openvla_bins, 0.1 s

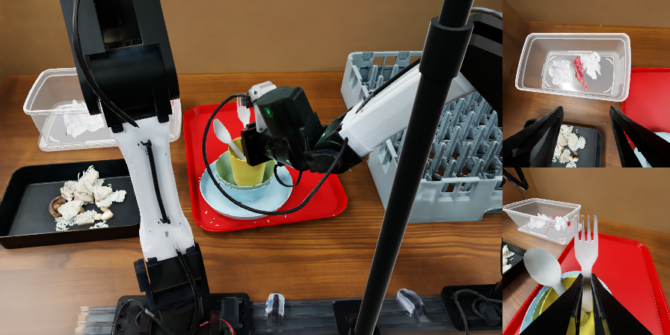R -1 -67 831, -43 -23 87, 88 -32 35, 13. L -257 -186 849, -20 26 94, 97 -6 22, 65. Camera 626, 0 -75 -67

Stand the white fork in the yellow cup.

128 128 128 128 128 128 0 128 128 128 128 128 128 177
